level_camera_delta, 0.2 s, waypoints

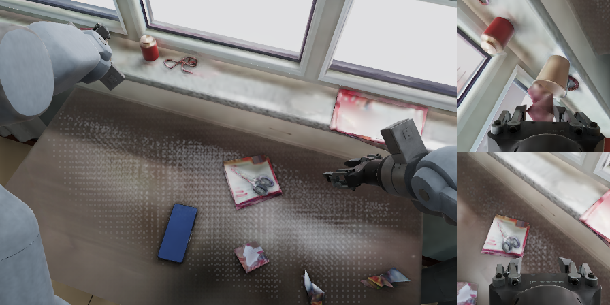R 241 658 322, -24 85 47, 89 0 46, 59. L -359 602 692, -29 52 80, -79 35 -51, 43. Camera 916, 0 87 49, 100 0 0

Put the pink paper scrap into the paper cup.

R500500500500500500501 L487499510493512519496
